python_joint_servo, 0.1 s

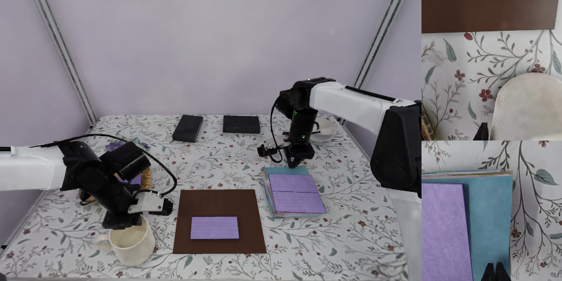R joints 20 131 118 -81 -1 -70, 398 -248 84, -6 -2 -100, 100 1 -6, 0. L joints -44 89 56 -46 3 44, 210 186 64, 12 -16 -98, -99 -3 -12, 11. Camera -81 -20 578, 77 4 -64, 4 -100 -1
right.servo_j([0.348, 2.281, 2.054, -1.418, -0.009, -1.230])
right.gripper.move(0.000)
left.servo_j([-0.763, 1.551, 0.975, -0.801, 0.046, 0.772])
left.gripper.move(0.011)

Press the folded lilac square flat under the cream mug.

right.servo_j([0.340, 2.264, 2.012, -1.337, -0.013, -1.212])
left.servo_j([-0.788, 1.548, 1.158, -0.952, 0.044, 0.747])
left.gripper.move(0.000)
